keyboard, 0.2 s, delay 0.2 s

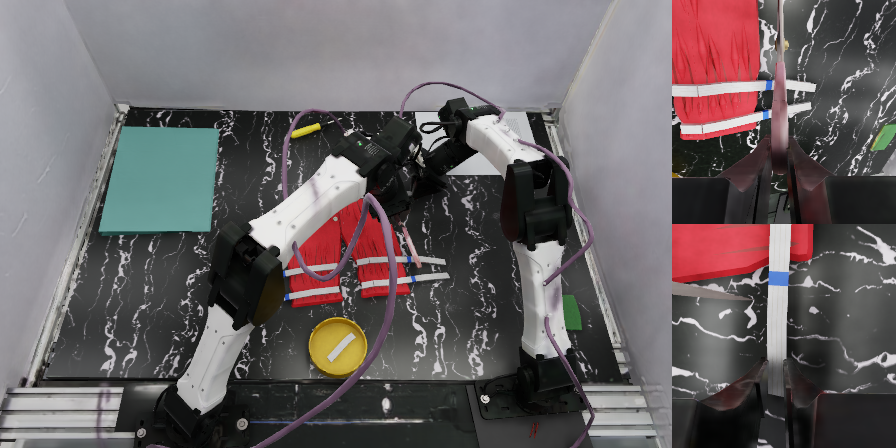R 197 917 661, -66 75 -9, -10 3 99, 12. L 131 791 512, 27 90 34, 90 -36 24, 9. Camera 945, 2 85 53, 100 -2 0

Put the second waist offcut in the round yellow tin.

R> s1 x12 L> x9
